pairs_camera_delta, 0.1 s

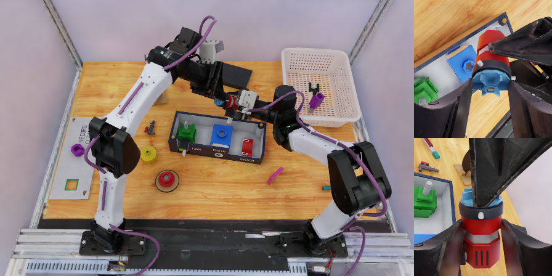R 66 -116 937, -91 -31 28, 30 -95 -7, 44. L 34 -133 918, 69 15 71, 67 23 -70, 44. Camera 974, 0 -50 -87

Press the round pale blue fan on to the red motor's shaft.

R: position x=-1 y=+0 z=-3 rotation rx=+0.7 ry=-0.7 rz=-0.6 grip=-44 | L: position x=+1 y=+1 z=+0 rotation rx=-0.6 ry=+0.3 rz=+0.5 grip=+16
